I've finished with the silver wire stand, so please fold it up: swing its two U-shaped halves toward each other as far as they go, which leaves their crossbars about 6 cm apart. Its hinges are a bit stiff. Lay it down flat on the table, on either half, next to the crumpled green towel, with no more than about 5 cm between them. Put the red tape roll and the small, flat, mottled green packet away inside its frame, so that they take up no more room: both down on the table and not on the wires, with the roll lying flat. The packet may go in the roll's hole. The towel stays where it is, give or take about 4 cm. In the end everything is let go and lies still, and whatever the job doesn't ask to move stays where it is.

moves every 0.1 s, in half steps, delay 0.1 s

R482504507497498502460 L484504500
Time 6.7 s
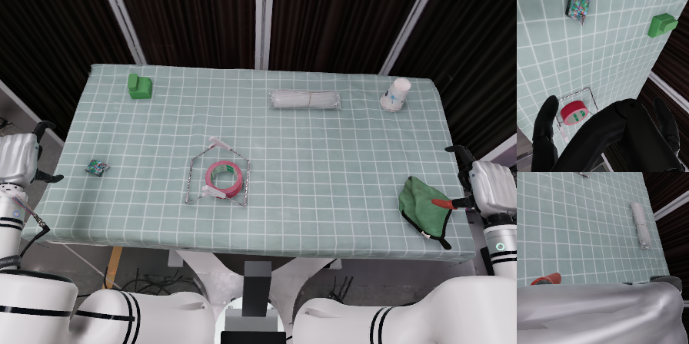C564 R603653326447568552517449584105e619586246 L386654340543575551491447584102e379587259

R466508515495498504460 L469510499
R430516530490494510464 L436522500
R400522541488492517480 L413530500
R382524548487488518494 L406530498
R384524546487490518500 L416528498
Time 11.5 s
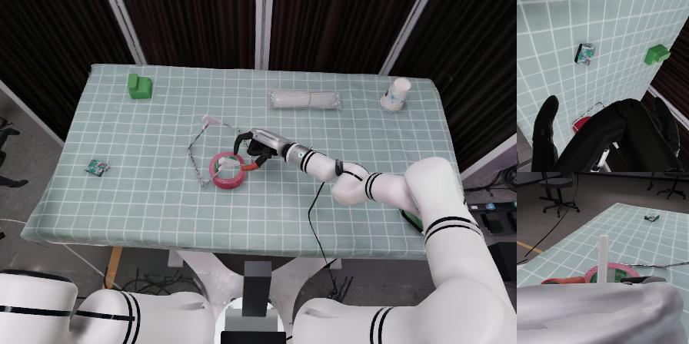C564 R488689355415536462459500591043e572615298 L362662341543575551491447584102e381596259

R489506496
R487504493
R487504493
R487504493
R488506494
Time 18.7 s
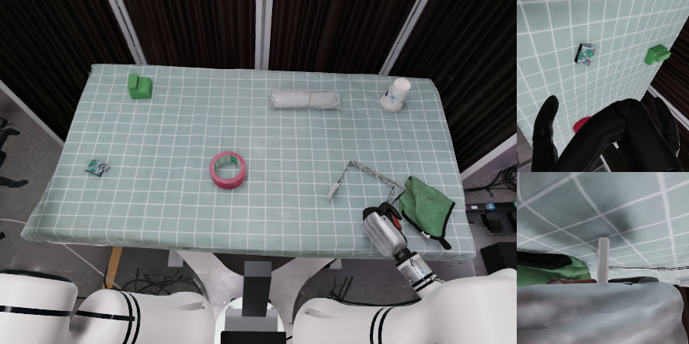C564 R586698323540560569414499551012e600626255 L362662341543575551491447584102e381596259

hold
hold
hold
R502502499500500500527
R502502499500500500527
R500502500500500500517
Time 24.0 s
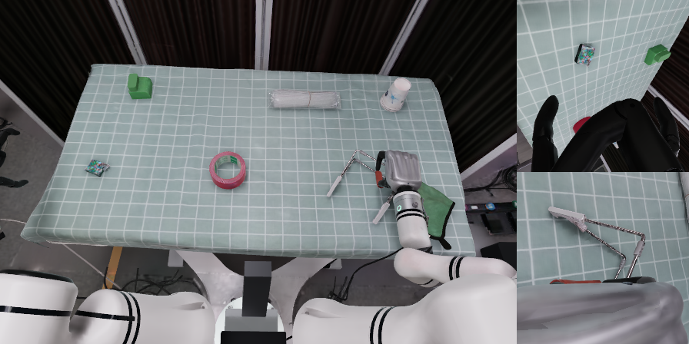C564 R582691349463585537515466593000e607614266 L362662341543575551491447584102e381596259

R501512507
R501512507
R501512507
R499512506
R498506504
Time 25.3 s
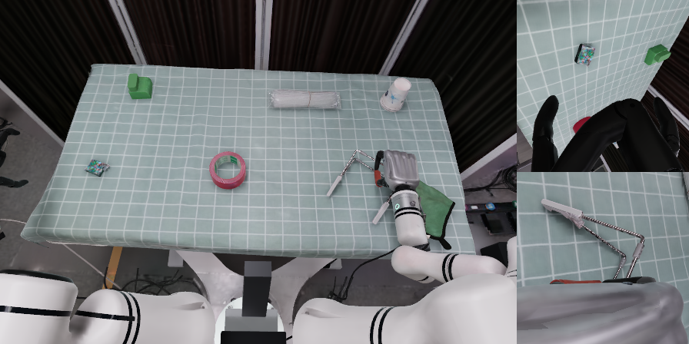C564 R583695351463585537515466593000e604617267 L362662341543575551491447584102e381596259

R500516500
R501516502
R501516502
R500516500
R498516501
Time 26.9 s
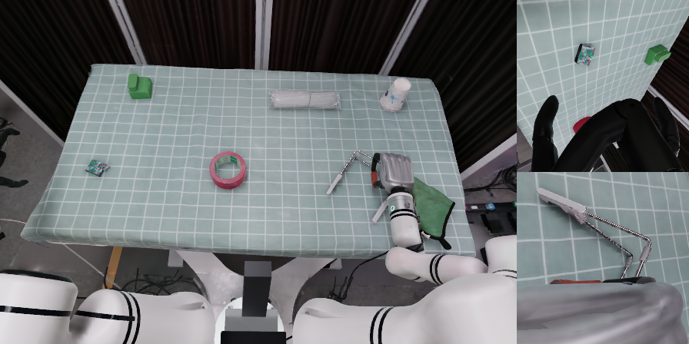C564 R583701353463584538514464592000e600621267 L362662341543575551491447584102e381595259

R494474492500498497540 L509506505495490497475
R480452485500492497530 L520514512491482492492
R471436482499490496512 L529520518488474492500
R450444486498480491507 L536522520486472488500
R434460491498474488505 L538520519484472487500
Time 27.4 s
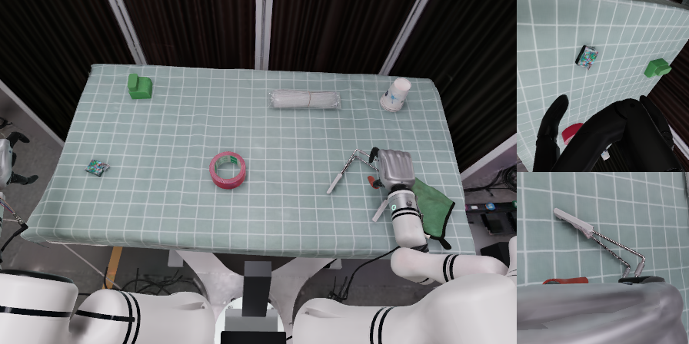C564 R577690350464587534504465593038e605614269 L367666343536578551474456586077e380592262

R416478498498466484500 L536520520486472488500
R406488501496460482500 L537520521487472487500
R400492503496456482500 L539522520487472487500
R398494504495456481500 L539522520487472490500
R398496504497458480500 L539522520487472490500
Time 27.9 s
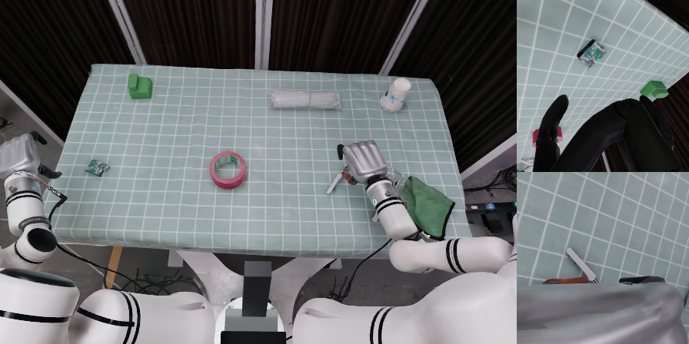C564 R554686350470593520466470589038e604607278 L374672347529583548450471581077e383593270

R398496504497458480500 L540522522487472487500
R400498503495458481500 L539522520487470487500
R400496503495456481500 L539522520487470490500
R400496503497456480500 L537524521487472490500
R401496504497458480500 L537524521487472490500
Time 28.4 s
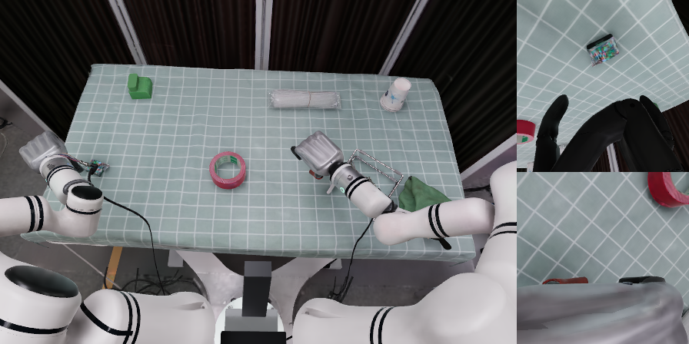C564 R531686351481598508434481573038e596600291 L382678351525586544430485570077e390598282

R401498504497458480500 L536526520487474493500
R400498506497458480500 L537528521487474493500
R400510503496464482500 L533536519489478493500
R399520501498470484500 L533542519492482493500
R405536496497480490500 L528552516493486495500
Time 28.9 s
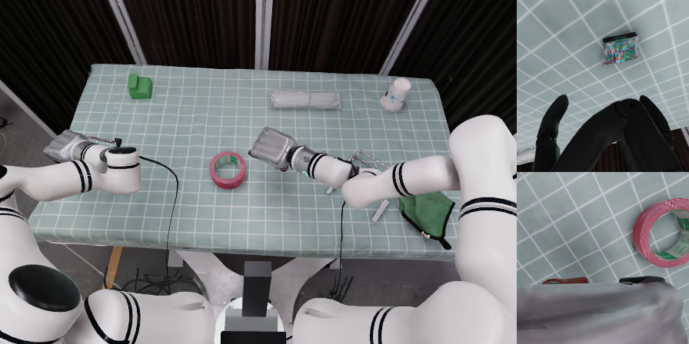C564 R506687353497600502411496546038e580593303 L390686356520590539415496553077e402605295

R411546497499488496500 L526554517496492495500
R438542496499494498500 L519542511
R458528492 L513526507499498498500
R482512497 L505512503
R492506496 L504504502
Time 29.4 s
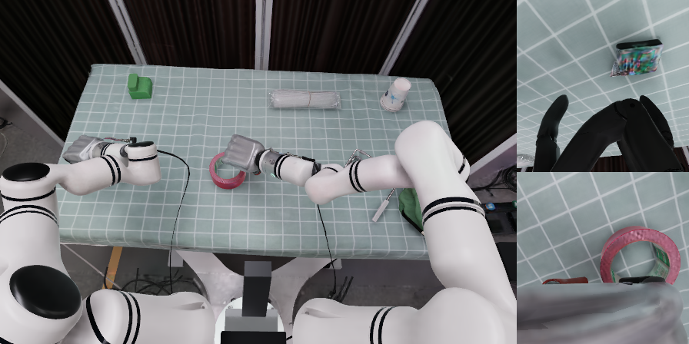C564 R491695353500600501408500539038e566599306 L394696358520590538412500548077e412612299

hold
R498502497
R498500497
R498500497
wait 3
R499504498 L496504501
R499506498 L490506500
R500508500 L487508500
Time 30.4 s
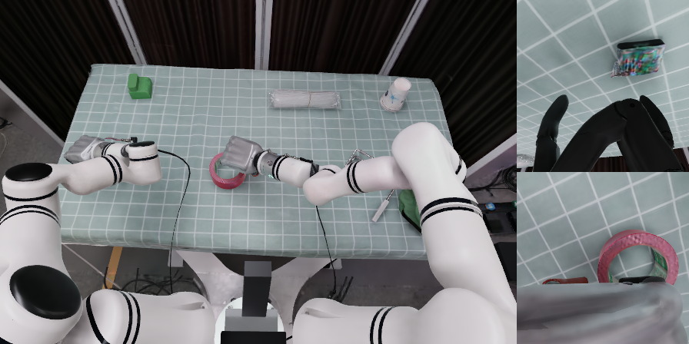C564 R490695352500600501408500539038e565600306 L394696359521590538412500548077e412612299

R501508502 L485508497
R501508502 L485508497
R503508500 L483508498
R503508500 L484508500
R503508500 L484508500
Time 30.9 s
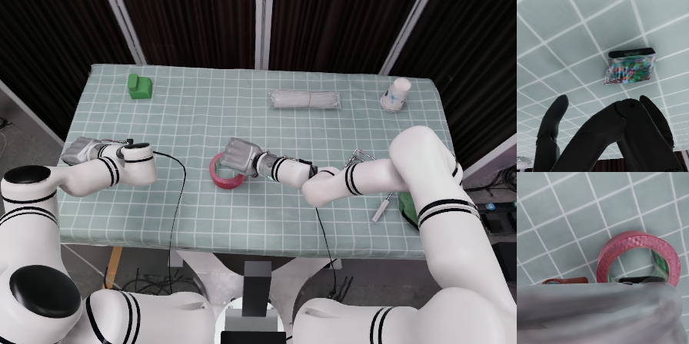C564 R490697352500600501408500539038e564602306 L391698359521590538412500548077e412613298

R501508502499498498500 L486508498
R501510502 L485508497
R501508502 L485508497
R502508499 L486506498
R503508500 L487508500
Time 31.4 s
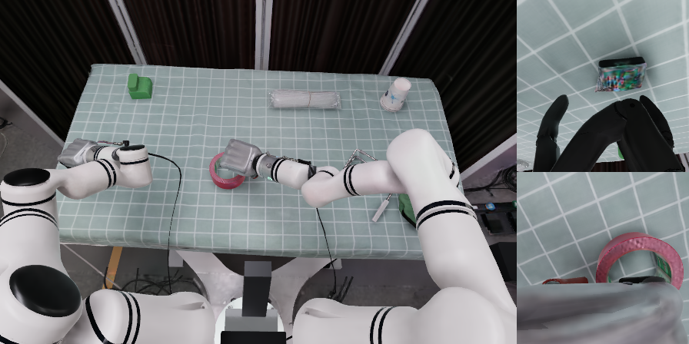C564 R489699352501600500407501538038e564603305 L388700359521590538412500548077e411613297

R503508500 L489512499
R503508500 L489514499
R503510500 L489512499
R503510500 L489512499
R503510500 L490512497
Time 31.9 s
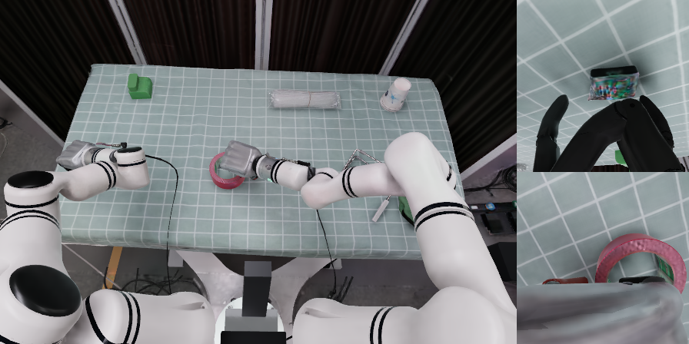C564 R489700352501600500407500538038e563605305 L385703359521590538412500548077e412615296

R503510500 L490514497498500501500
R503510500 L489512499
R502510499 L490512500
R503510500 L493512501
R503510500 L493512501
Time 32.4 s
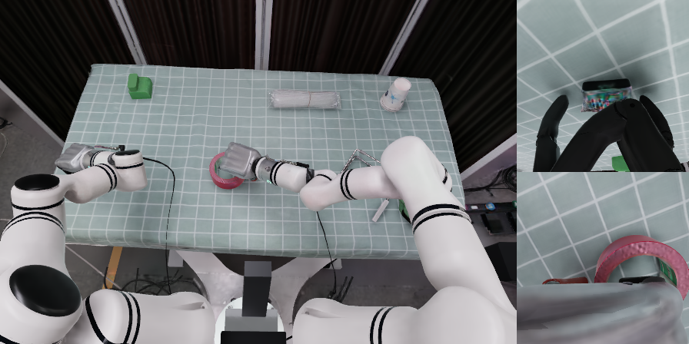C564 R489702352501600500407500538038e563607304 L383706358520591537412500548077e414616296

R503506500 L496506501
R503504500
R503502500
R503502500
R504502499
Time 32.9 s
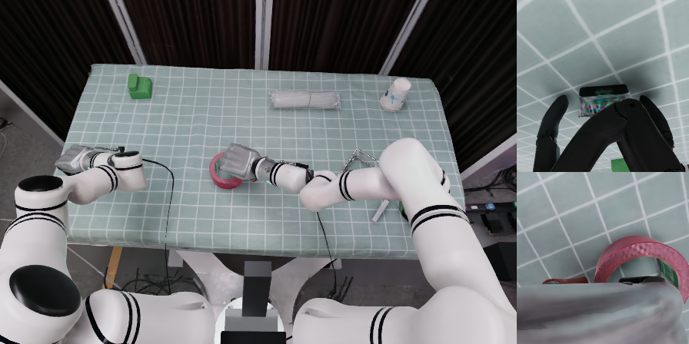C564 R489703352501600501407501538039e562607304 L382707358520591537412500548077e414617296

R504502499
hold
hold
R501500502498500501460 L500500500500500500460
R501500502498500501460 L500500500500500500460
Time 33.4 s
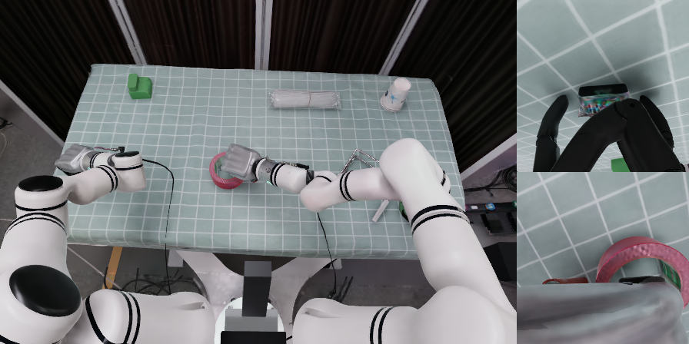C564 R489704351500600499408500538019e562608304 L382707359520591537412500548053e414617296

R502500503502500499486 L500500500500500500460
R501500502500500500491 L500500500500500500460
R500500500498500501490 L500500500500500500460
R501500502500500500490 L500500500500500500460
hold
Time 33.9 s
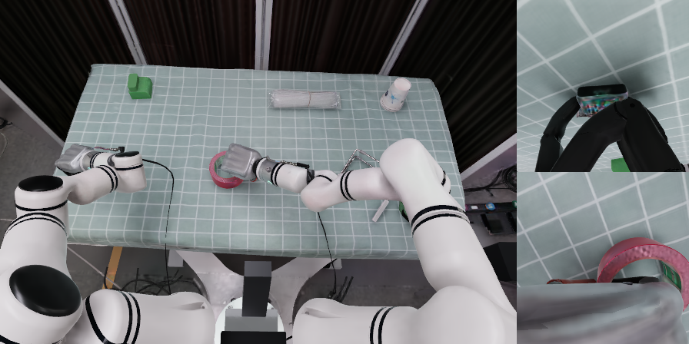C564 R489704352500600500407500538015e563608304 L382707359520591537412500548046e414617296

hold
hold
hold
R504490499 L507484499500504500490
R507480499500502500490 L516468500500508500490
R516460500501508502490 L533444499500520500490
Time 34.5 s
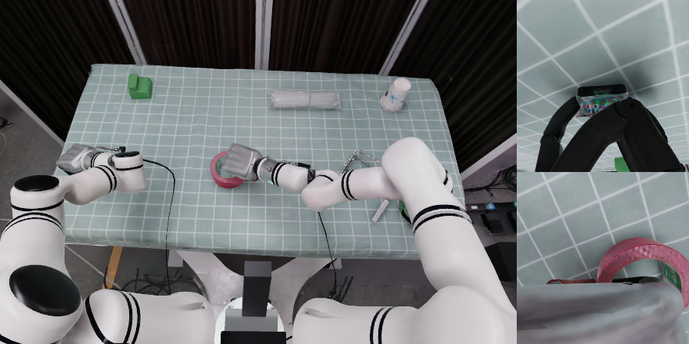C564 R490703352501600500408501538015e564606304 L384706359522591536414501550046e412616295

R523444500501514502490 L553432496500530500490
R532444498498518504490 L573448493501540502490
R537448499500520503490 L588470492500544503490
R548458500500522500490 L600488487498548501490
R552464497501524502490 L602490490500550500490
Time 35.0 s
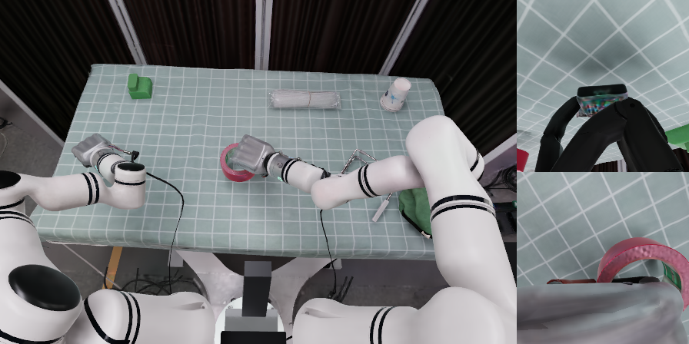C564 R500690351501600499415501552015e570595306 L406694357533591526438500578046e403608294

R559470497501526502490 L604494489500550500490
R562472494500528500490 L605494491500550500490
R566474496500528500490 L608494491500550500490
R566476496501528502490 L609492493500550500490
R567478495503528500490 L609492493500552500490
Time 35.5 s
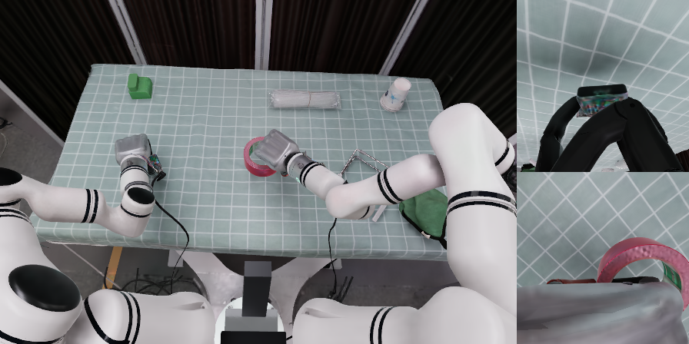C564 R514685349500600499428501569015e575589306 L431693355541591510474501597046e403606295

R566478493502528499490 L609492493501552502490
R565480492500530500490 L608494491501552502490
R567482491500530500490 L611494491502552499490
R566486486501528502490 L609494493500552500490
R564488485503528500490 L607492494500550500490
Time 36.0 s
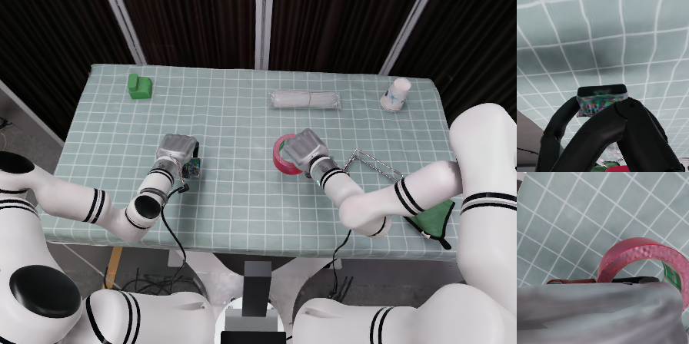C564 R533680346500600499450500586015e581588304 L462692352541590489525501597046e407603300

R563494480502528499490 L609492495500550500490
R564498477500528500490 L607494494501552502490
R562502471500528500490 L607494494503550500490
R563502470500528500490 L607496494502550499490
R560504470500528500490 L605506493500542500490
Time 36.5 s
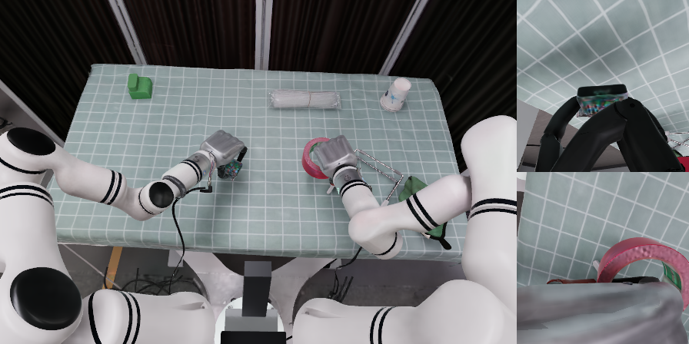C564 R548679341500600500471500596015e586591301 L487691350534590474561500579046e415599306

R562506471500528500490 L599514496501534502490
R560510473500526500490 L592528496500522500490
R561510474500524500490 L583540498500514500490
R559516478500520500490 L566548496500506500490
R558520482500518500490 L555550495
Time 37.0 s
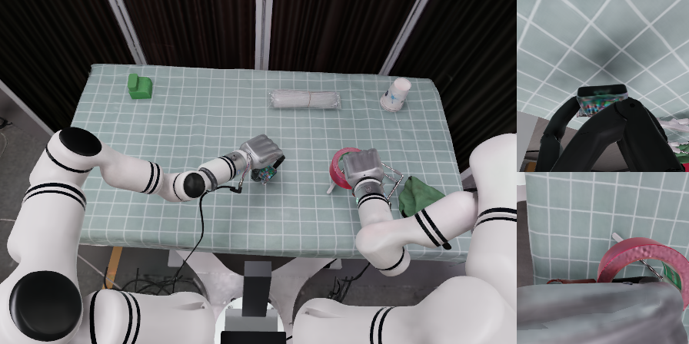C564 R564682335500600500493500600015e591596297 L509698349527590467577500564046e429605309

R554522490502514499490 L534544498
R552524495502510499490 L520536499
R536520497 L507522502
R523512500 L503514500
R508504504 L501506502
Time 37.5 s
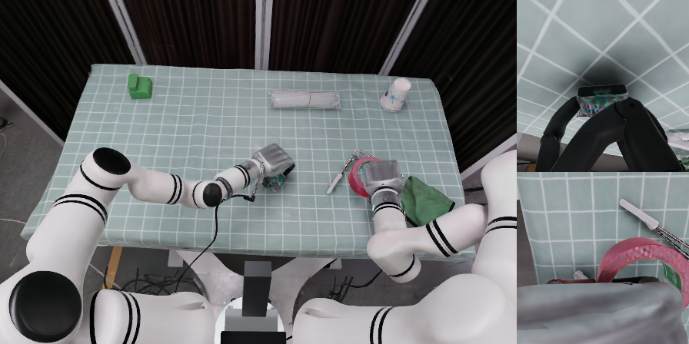C564 R576688332500600499503501600015e595598292 L515707349527590467577500563046e437614306

R502500503
R500496503
R500496503
R500498503
hold
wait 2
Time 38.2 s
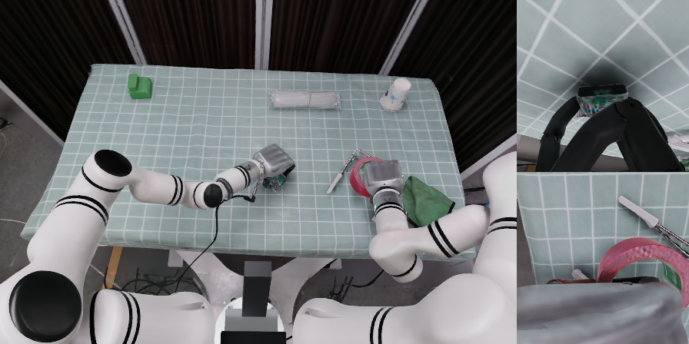C564 R576688332500600500503500600015e596599292 L516707349527590467577500564046e437614306

hold
R500504500 L498500501500500500530
R501510502 L500500500500500500530
R501520502 L496484501500500500521
R503530500 L490468500500498500506
R502532499 L470442504502492499500
R502530499500502500490 L451424503500488500500
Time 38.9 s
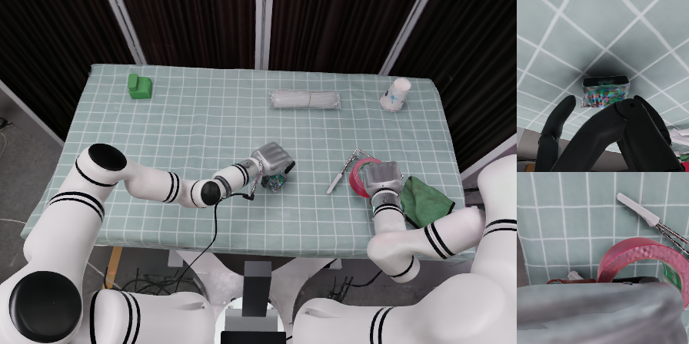C564 R577693333500600500503500600015e595602291 L513701348528590468576500565064e433609308

R500528500 L427428504500482500500
R500528500 L411440507500478500500
R500526500 L396452504500474500500
R499522498 L391452505501472502500
R499520498 L390454503501472502500
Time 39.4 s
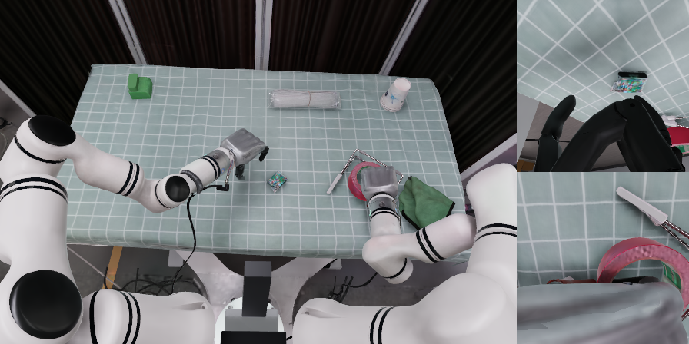C564 R578699333501600501504499600015e594606290 L491686349534590474562500578064e418595309

R499520498 L390454503500472500500
R499518498 L396460504498472501500
R498516497 L403462503498474501500
R499512498 L433472499500482500500
R499510498 L454484500501490502500
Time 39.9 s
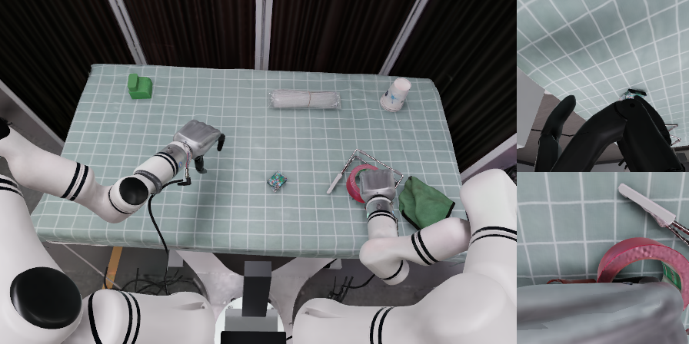C564 R578702333500600501504499600015e593609290 L469676349538590481545500589064e406586304

R499504498 L482494499
R498502497 L493498501
hold
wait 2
R499502498498500501530
R500502500498500501530
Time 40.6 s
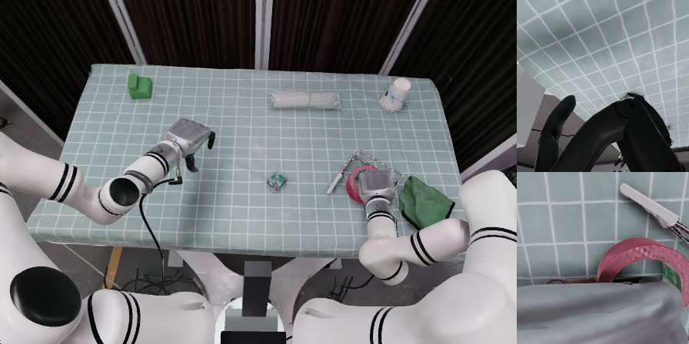C564 R578703333500600500504500600015e593609289 L465675349538591482542500591064e403584303

R500500500500500500519
R501500502500500500506
R500500500500500500505
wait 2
R500488500
R500474500
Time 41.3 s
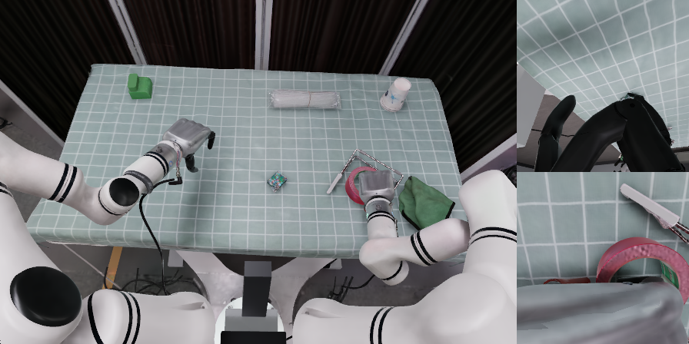C564 R577703333500600500503500600032e593607290 L465675349538591482542500591064e403584303

R492448506500498503500
R483430508500496503500
R460430517499488506500
R438438521496480511500
R416456529495472517500
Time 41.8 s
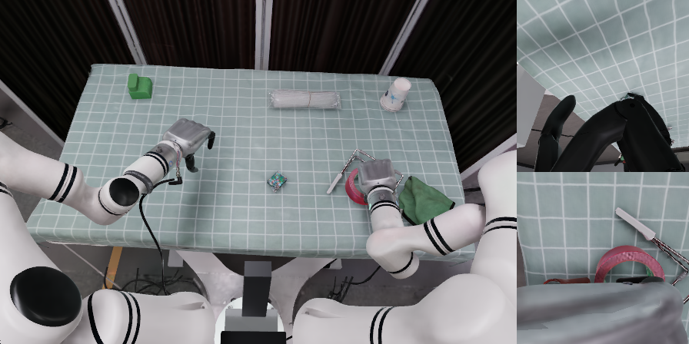C564 R571689335496600499497501600032e595598293 L465675349538591482542500591064e403584303

R406472533495466519500
R402490534492462522500
R405502535492460522500
R408510535492458522500
R408514535492458522500
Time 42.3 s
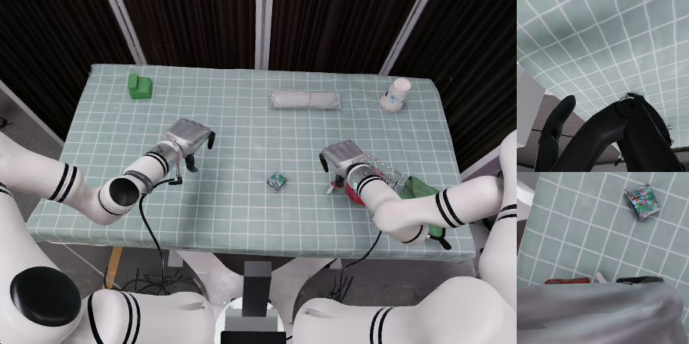C564 R546686343478597488466504594032e594587296 L465675349538591482542500591064e403584303

R411520533493460521500
R410530528494462518500
R420546518494472512500
R427554512496482508500
R447546501497490505500
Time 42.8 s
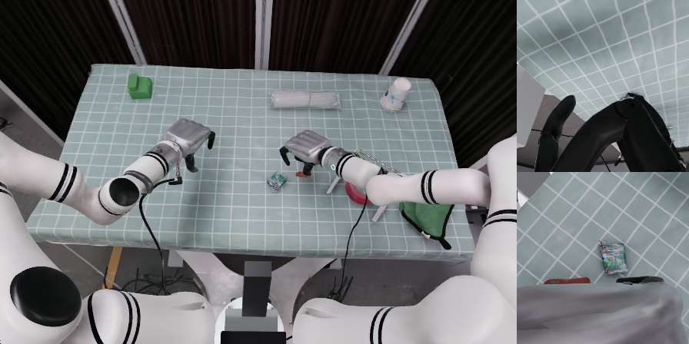C564 R522694351467591474438500578032e592596296 L465675349538591482542500591064e403584303

R465532497498494501500
R484516500
R492504499
hold
hold
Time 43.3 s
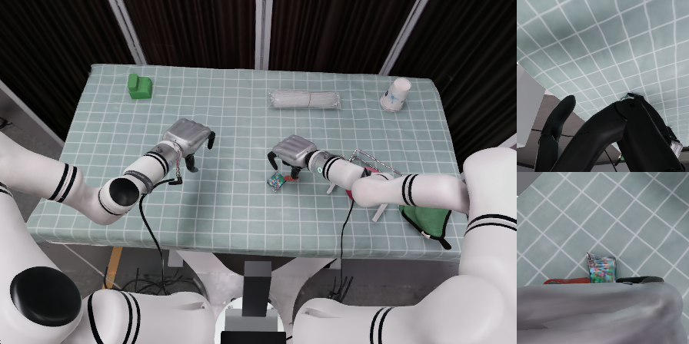C564 R518698351467590472436500577032e589603296 L465675349538591482542500591064e403584303

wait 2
R500506500500496500530
R500514500500494500529
R503518500502492499515
R502518499502492499506
R503518500503492498505
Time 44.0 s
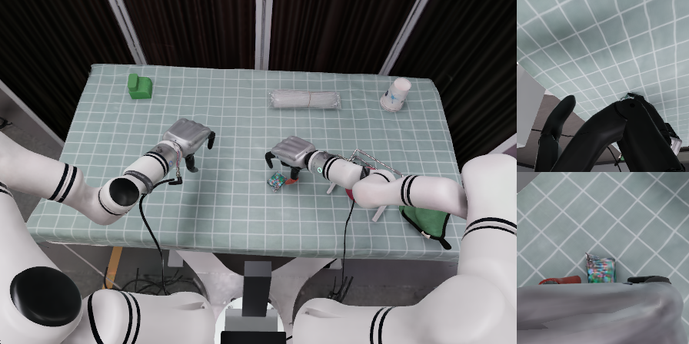C564 R517700351467590471433500574057e588606294 L465675349538591482542500591064e403584303

R503512500502494499505
R500510500502496499505
R501514502
R499516498500496500500
R500516500
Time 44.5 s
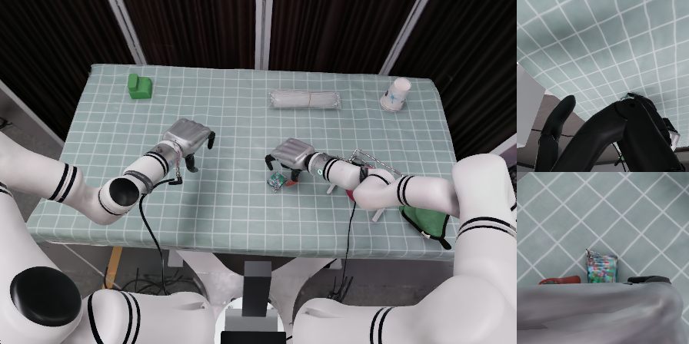C564 R517703351469590470431500572058e586607295 L465675349538591482542500591064e403584303

R501516502
R500516500
R497514500502498499500
R499514498
R499508498
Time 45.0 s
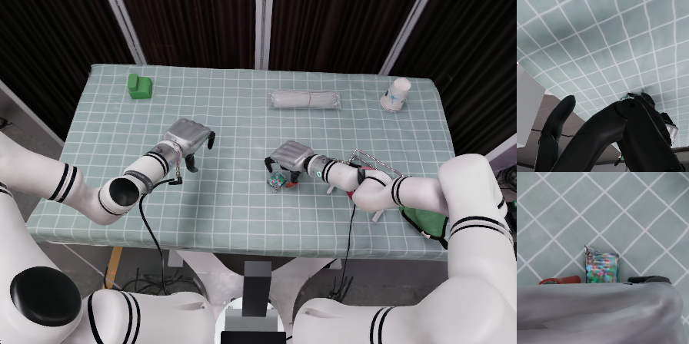C564 R517707351470591471430499571058e583609296 L465675349538591482542500591064e403584303

hold
R500500500
hold
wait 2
R502502499500500500460
R500500500500500500460
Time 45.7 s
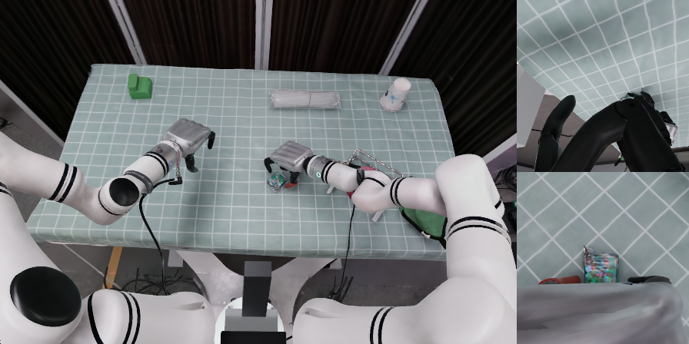C564 R517707351470591471429499571044e582609296 L465675349538591482542500591065e403584303

R500500500500500500462
R500500500500500500466
R500500500500500500466
R500500500500500500466
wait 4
R507484499502500499490
R514468499505500496490
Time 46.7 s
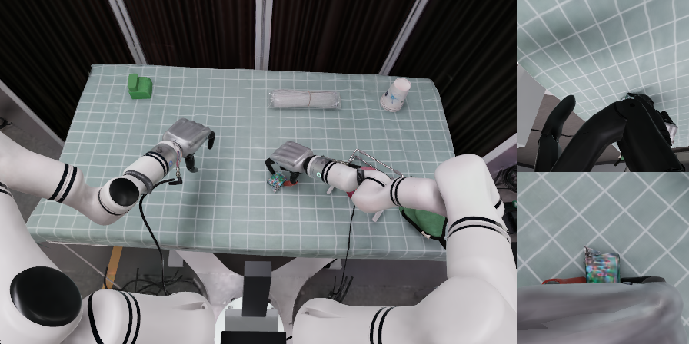C564 R517707351471591471429500570040e585608295 L465675349538591482542500591065e403584303

R534442501511502491490
R553426499514502486490
R566432493516506485490
R577448490521504481490
R587462490526504474490
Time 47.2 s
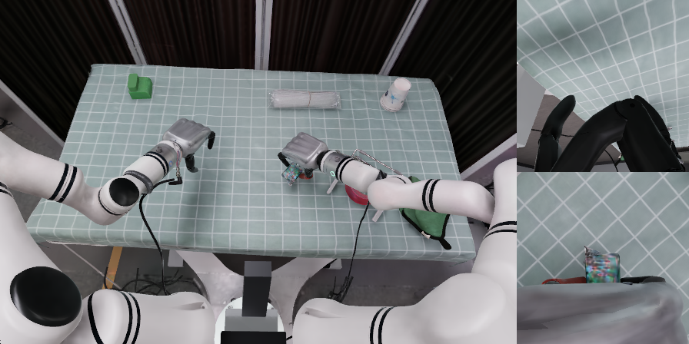C564 R529693350485598485428499569040e597600290 L465675349538591482542500591065e403584303

R592464493530502471490
R592466491530502471490
R592468491532502469490
R592472491530502471490
R591474489530500471490
